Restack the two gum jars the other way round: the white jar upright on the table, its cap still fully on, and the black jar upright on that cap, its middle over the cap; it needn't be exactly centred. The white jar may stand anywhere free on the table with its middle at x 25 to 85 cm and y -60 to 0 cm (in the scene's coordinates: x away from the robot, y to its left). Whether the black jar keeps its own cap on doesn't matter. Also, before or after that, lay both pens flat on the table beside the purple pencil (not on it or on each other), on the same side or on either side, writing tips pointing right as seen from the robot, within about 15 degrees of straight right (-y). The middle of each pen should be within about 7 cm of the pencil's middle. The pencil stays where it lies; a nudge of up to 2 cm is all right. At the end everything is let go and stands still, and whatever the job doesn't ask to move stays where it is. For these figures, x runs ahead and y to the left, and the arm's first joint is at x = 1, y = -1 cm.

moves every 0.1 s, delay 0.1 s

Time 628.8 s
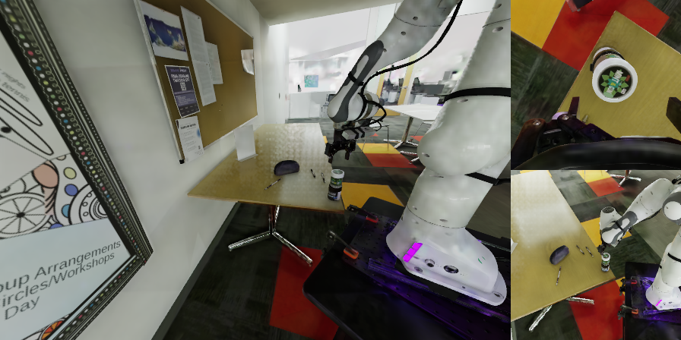C527 R595596443501600499403500475090e607454354

hold
hold
hold
hold
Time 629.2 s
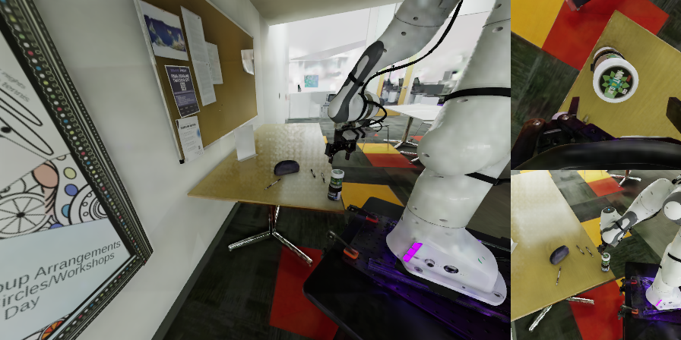C527 R595596443500600499403500476090e607454355

R501511498
R502523497
R503537496
R503547496
R503540499
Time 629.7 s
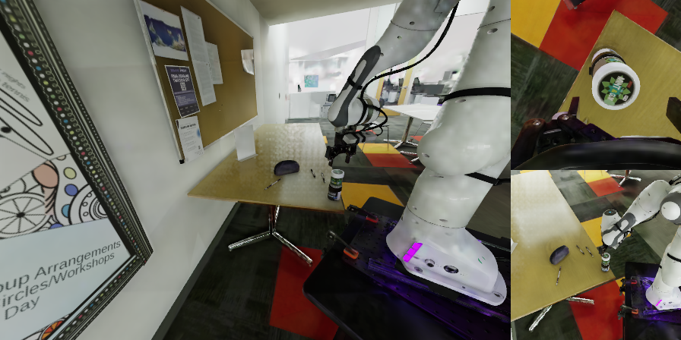C527 R595601442499600500403499477090e605455357

R501537501
R498533503
R497527504
R497522505
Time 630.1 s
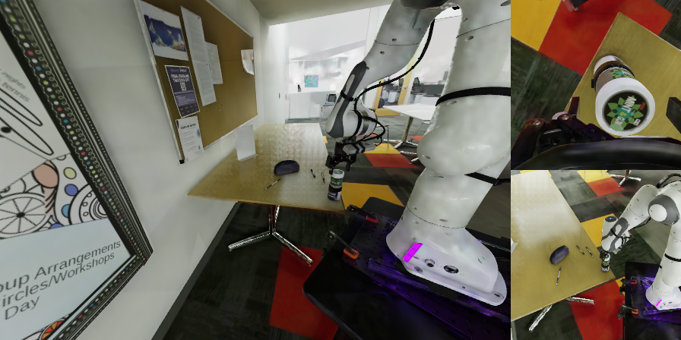C527 R596611440499600500403499477090e600458366

R498514506499498500489
R498508507499498500489
R498504507499498500491
R497503507
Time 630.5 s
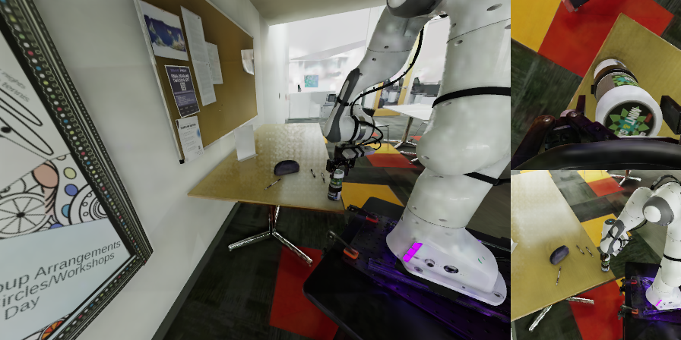C527 R597615440500600500403500477079e598460369

R496503506
R496503505
R497503504
R498503502
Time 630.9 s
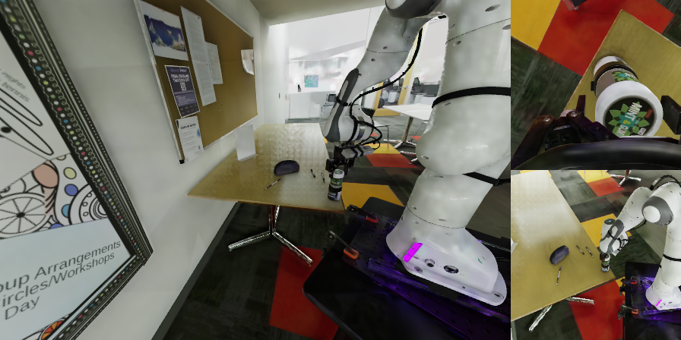C527 R596615441500600500403500476079e598460370

hold
hold
R500499498499500500460
R500498498500500500460
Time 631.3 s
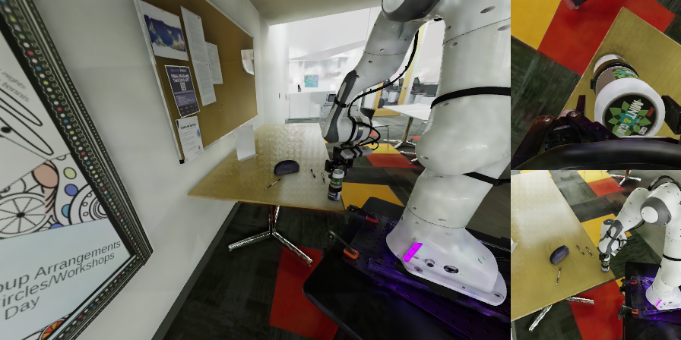C527 R596616442500600499403500475078e597461371

R500498498500500500460
R500498498500500500460
R500498498500500500460
R500498498500500500460
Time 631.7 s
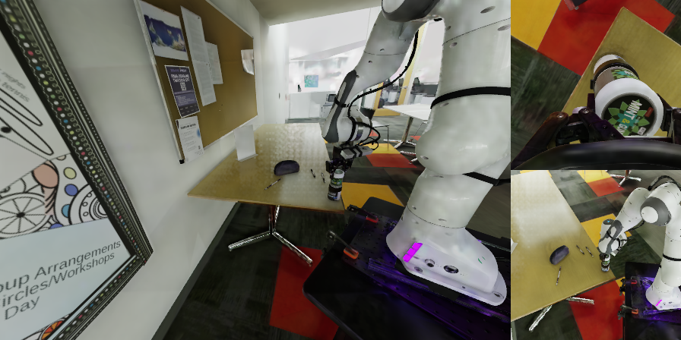C527 R596616442500600499403500475062e597461371

R500498498500500500460
R500498498
R500498498
R500498498
R500498498
R500490498
R500482499
R500473499
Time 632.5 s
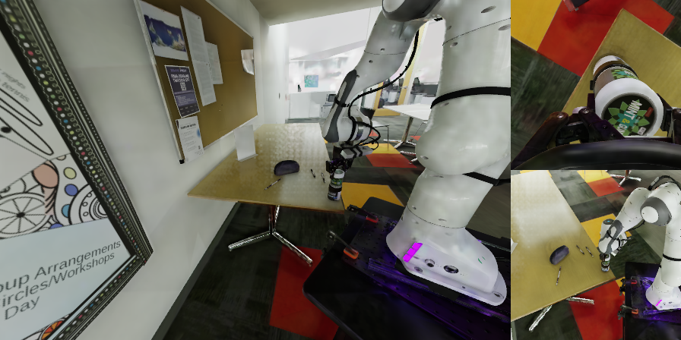C527 R596616442500600499403500475062e598461370

R499467500
R497474499
R497483498
R497492497
